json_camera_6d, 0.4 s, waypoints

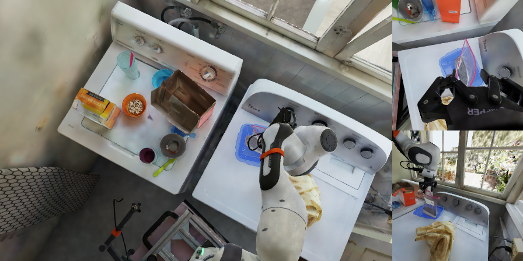R 302 25 1156, -26 -1 97, 64 -75 16, 67. Camera 1375, 0 -20 -98
{"arm": {"position": [0.302, 0.025, 1.156], "rotation": [-0.726, -0.657, -0.203, 0.636, -0.754, 0.163], "gripper": 0.067}}

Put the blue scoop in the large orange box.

{"arm": {"position": [0.292, 0.019, 1.106], "rotation": [-0.730, -0.653, -0.201, 0.635, -0.757, 0.153], "gripper": 0.071}}
